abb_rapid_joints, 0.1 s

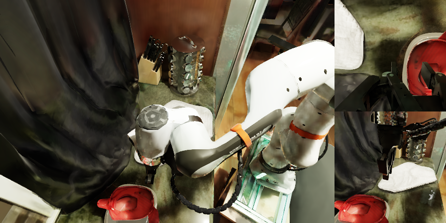R joints 20 0 28 -116 -3 121 19, 397 414 212, 8 3 -100, -48 88 -1, 40. Camera 207 598 880, 35 -53 -78, -84 -55 0
MoveAbsJ [19.5,-0.1,27.7,-116.1,-3.1,120.8,19.3], vmax, fine, tool0;
g_MoveTo 40.2;

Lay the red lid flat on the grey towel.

MoveAbsJ [25.9,17.9,30.1,-94.2,-11.2,111.1,24.2], vmax, fine, tool0;
g_MoveTo 40.1;
